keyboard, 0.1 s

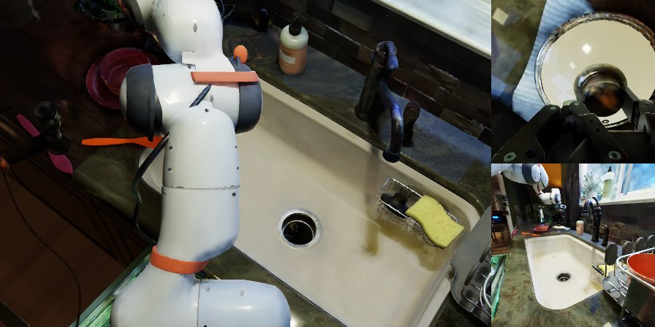R -172 1034 1016, 0 99 17, -100 1 -4, 43. Camera 1098, 0 87 50, 100 0 0

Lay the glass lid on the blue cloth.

> d1 f2 w1 x40
